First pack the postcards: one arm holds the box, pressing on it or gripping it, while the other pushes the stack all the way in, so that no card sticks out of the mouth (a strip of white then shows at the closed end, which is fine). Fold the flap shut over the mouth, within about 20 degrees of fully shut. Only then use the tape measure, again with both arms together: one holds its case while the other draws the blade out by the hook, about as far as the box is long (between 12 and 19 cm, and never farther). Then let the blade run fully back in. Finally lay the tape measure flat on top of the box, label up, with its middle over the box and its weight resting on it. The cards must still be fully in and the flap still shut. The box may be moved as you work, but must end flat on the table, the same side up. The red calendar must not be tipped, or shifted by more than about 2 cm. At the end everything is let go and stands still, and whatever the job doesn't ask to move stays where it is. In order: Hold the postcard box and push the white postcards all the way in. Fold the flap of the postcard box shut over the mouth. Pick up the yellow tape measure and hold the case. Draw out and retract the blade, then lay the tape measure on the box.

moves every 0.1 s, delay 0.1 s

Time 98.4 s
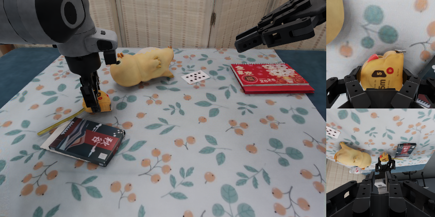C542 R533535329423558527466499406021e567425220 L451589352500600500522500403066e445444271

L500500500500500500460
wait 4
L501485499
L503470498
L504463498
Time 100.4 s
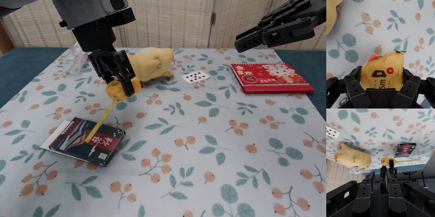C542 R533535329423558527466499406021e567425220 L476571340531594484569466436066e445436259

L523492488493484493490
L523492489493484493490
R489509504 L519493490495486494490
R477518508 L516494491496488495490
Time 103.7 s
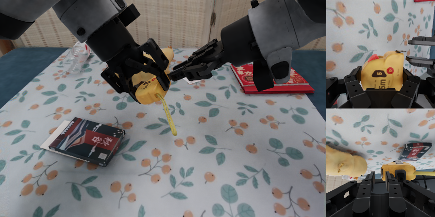C542 R506555338423558527466499406021e559430246 L494565330556582487579442481066e446433253

R495504502
R495504502
R494504503
R494504503
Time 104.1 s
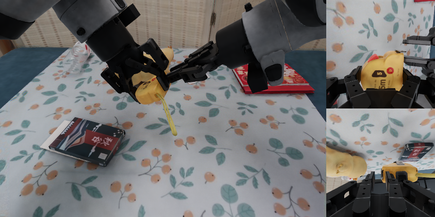C542 R504556338423558527466499406021e559431248 L494565330556582487580442482066e446433253

R500500500 L502500499
R500500500 L504499499
L504499499
L503499499
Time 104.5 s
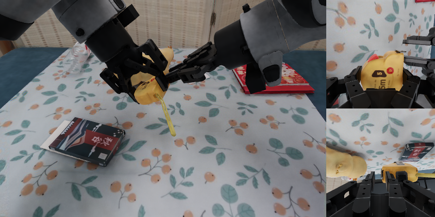C542 R503557338423558527466499406021e559431248 L494565330556582487580443481066e446433253

R501499500 L502499499
R502497499 L502499499
R502497499500500500479 L502499499
R501498500500500500479
R500499501500500501482
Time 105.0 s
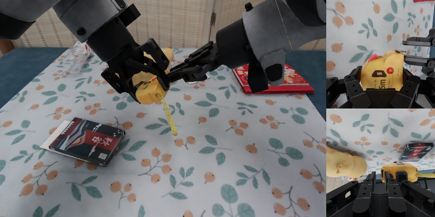C542 R504556338423558528466499406014e559431248 L495565330556582487579442481066e446433253

R499499501500500501491
R500500501
hold
hold
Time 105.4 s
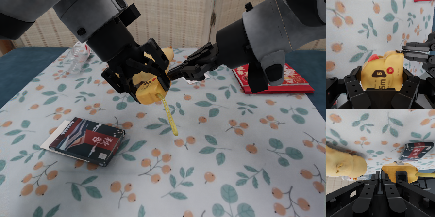C542 R504556338423557527466499406003e559431248 L495565330556582487579442481066e446433253

hold
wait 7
R504500511
R508500522
R511500532
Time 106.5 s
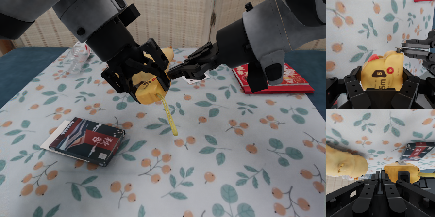C542 R505556341423557528465499406003e559431249 L495565330556582487579442481066e446433253

R512500534
R511500531
R511500532
R512500533
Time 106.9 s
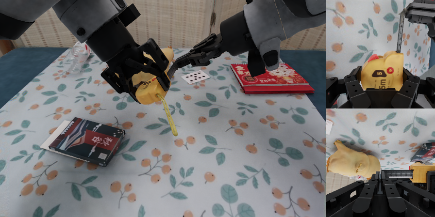C542 R509556354423557528465499406003e560435258 L495565330556582487579442481066e446433253

R512500532
R508500521
R506500515
R506499514
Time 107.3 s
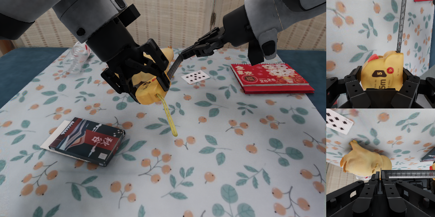C542 R513557365423557528465499406003e560439264 L494565330556582487579442481066e446433253

R507499517
R506499514
R504499510
R504499508
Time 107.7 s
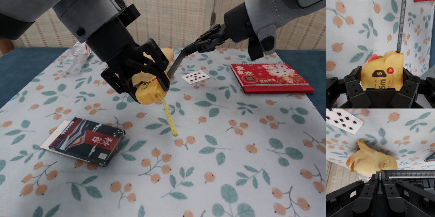C542 R515557370423557528465499406003e561441267 L495565330556582487579442481066e446433253

R504499508
R503499507
R503499506
R503499506
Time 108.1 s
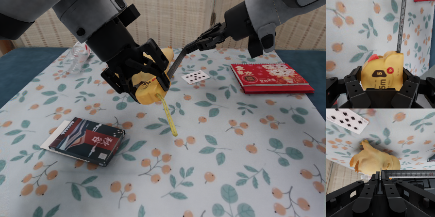C542 R516557373423557528465499406003e561442269 L494565330556582487579442481066e446433253

R503499504
R502499502
hold
hold
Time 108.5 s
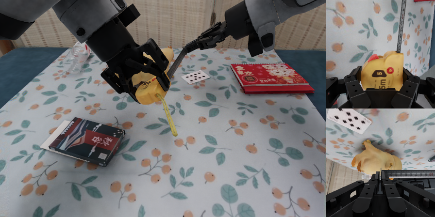C542 R517557375423557528465499406003e561443269 L495565330556582487579442481066e446433253

R496499486
R491499472
R489498465
R490498466
R490498468
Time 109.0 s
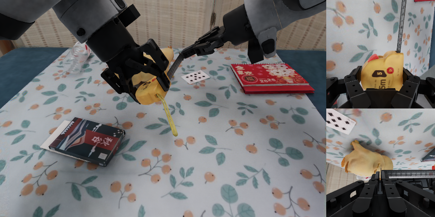C542 R513557365422557527466498406003e560439264 L495565330556582487579442481066e446433253

R490498468
R490498467
R490498467
R490498469
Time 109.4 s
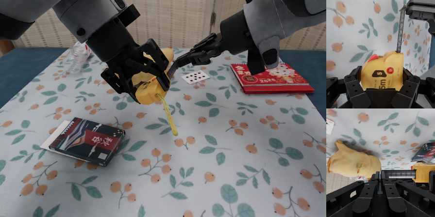C542 R509557352422557527466498406003e560435257 L495565330556582487580442482066e446433253

R492498474
R494498480
R497498487
R498498491
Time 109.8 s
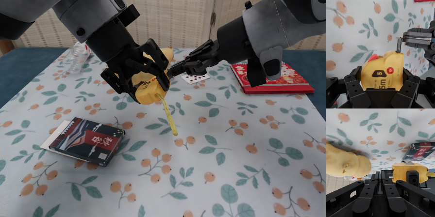C542 R505556342422557527466498406003e559432251 L494565330556582487580442482066e446433253

R500499497500500499515
R501499498500500499515
R501499499500500499514
R499501497499500500506 L503498500
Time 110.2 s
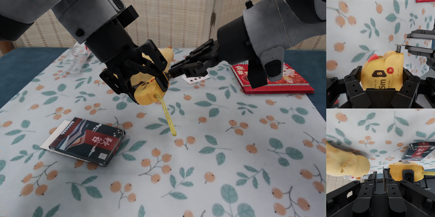C542 R505556342423557528466499406016e559431250 L494566330556582487580443482066e446433254

R499502498 L504498500
R499501498 L503498500
R499501499
hold
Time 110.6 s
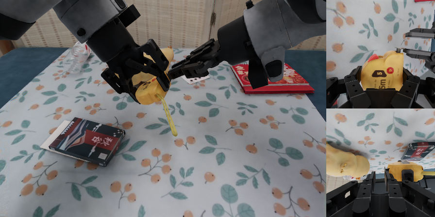C542 R505556341423557527466498406019e559431249 L494565330556582487580442481066e446433254

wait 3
R506496498
R512492496
R526480491
R535472486
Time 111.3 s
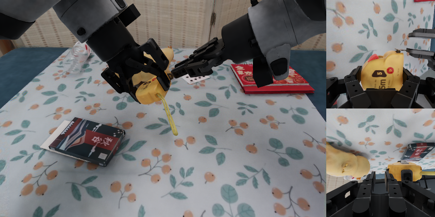C542 R508554340423558527465498406019e560430246 L495565330556582487579442481066e446433253

R541467482
R541468482
R523481489
R507494495
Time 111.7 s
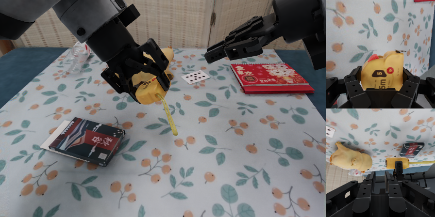C542 R524542335423557528465499406019e564426233 L495565330556582487579442482066e446433253

R495503498
R498502500
R500498501
hold
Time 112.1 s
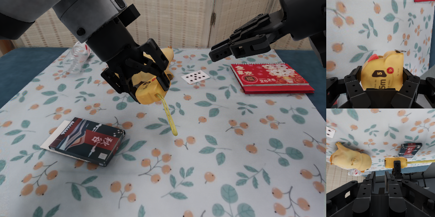C542 R524542334423558527466498406019e565426231 L494565330556582487579442481066e446433253

hold
hold
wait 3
L486502495502500507490
L471505491503500513490
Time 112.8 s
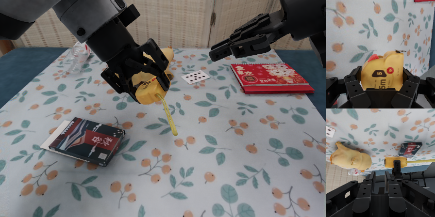C542 R524542334423557527466498406019e565426231 L494565330555582487580443481066e446433253

L471503488502500513490
L472502489502500512490
L470504491503500513490
L471503490503500512490
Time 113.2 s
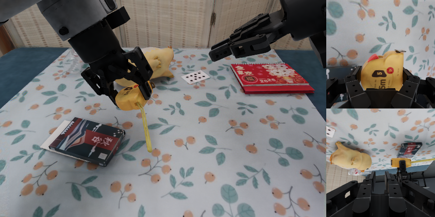C542 R524542334423557527466498406019e565426231 L482567327539591491589459479066e446430247

L472502488503500512490
L469503490503500514490
L472504490502499513490
L473503490502499512490
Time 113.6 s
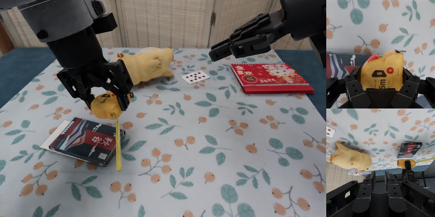C542 R524542334423557527466498406019e565426231 L470569323522597495595477477066e445428242

L474502492503500511490
L473503491503500511490
L482501494502500507490
L490505497501500505490
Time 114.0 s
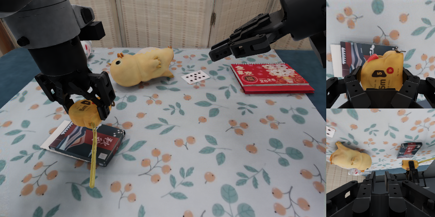C542 R524542334423557527466498406019e565426231 L459571319508600498597492477066e444428238

L494509498501500503490
L493511498501500503490
L493509499
L495506500501499502490
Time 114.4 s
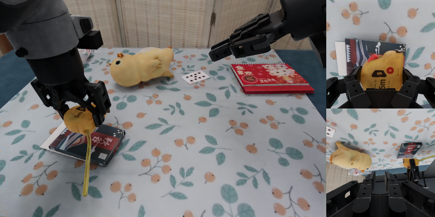C542 R524542334423557527466498406019e565426231 L457574318504600499597496477066e444428240

L495506500501499502490
L496507499501500503490
L495506499
L496504500
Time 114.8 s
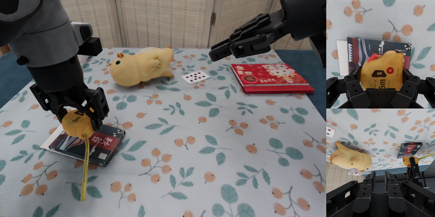C542 R524542334423557527466498406019e565426231 L455576318501600500597499477066e443428242

L497502500
hold
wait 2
L500506501
L500511501
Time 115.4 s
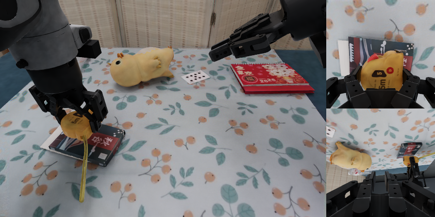C542 R524542334423557527466498406019e565426231 L454577318501600500597499477066e443429243

L500513501
L500509502
L500506502
L500504501
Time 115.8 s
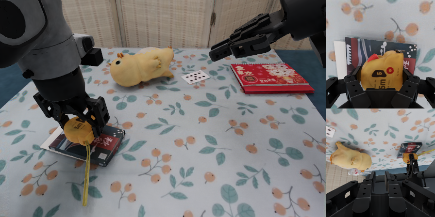C542 R524542334423557527466498406019e565426231 L454581318501600500597499477066e444430247

L500506501
L500506501
L500508501
L500505501
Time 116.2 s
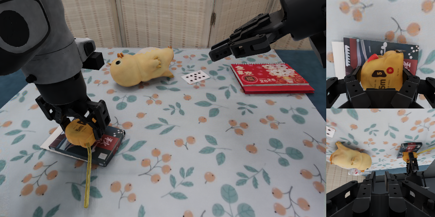C542 R524542334423557527466498406019e565426231 L454584318501600500597499477066e444431249

hold
hold
hold
hold
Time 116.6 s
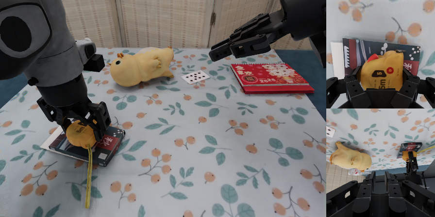C542 R524542334423557527466498406019e565426231 L454585318501600500597499477066e444431251

hold
L500500500500500501519
L500500500500500501519
L500500500500500500519
L500500499500500500512
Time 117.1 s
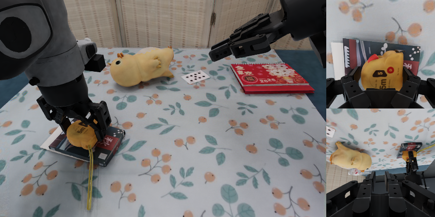C542 R524542334423557527466498406019e565426231 L454585318500600501597500477077e444431251

hold
hold
hold
hold
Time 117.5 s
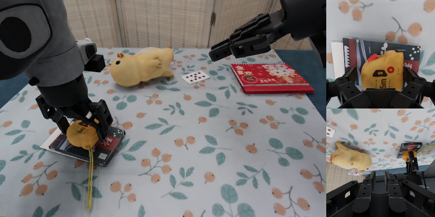C542 R524542334423557527466498406019e565426231 L454585318500600500597500477085e444431251

hold
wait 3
L500488500
L500475500
L500459499
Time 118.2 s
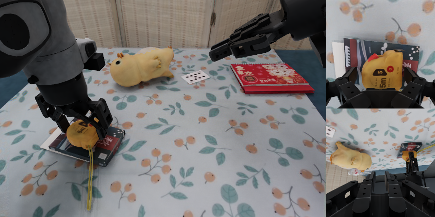C542 R524542334423557527466498406019e565426231 L454582318500600501597501477085e444430247

L500453499
L500454499
L500457499
L501476499
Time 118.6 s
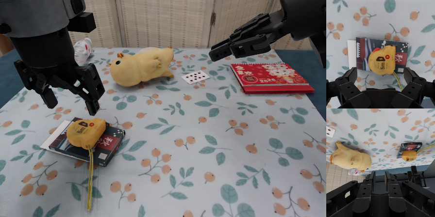C542 R524542334423557527466498406019e565426231 L454563318499600501597501477085e443426230

L501493499
L501505500
L501503501
hold
